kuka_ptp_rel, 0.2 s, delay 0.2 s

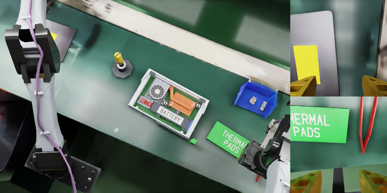R joints -7 79 56 -66 0 -1, 218 -257 103, 0 0 -100, -10 -99 0, 40. L joints 26 145 138 -83 -17 -63, 419 484 75, -12 26 -96, 99 -1 -13, 50. Camera 57 -7 1064, 22 9 -97, 39 -92 0

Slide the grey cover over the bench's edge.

L: PTP_REL {A1 -0.09, A2 0.34, A3 0.79, A4 -0.49, A5 -0.09, A6 0.01}
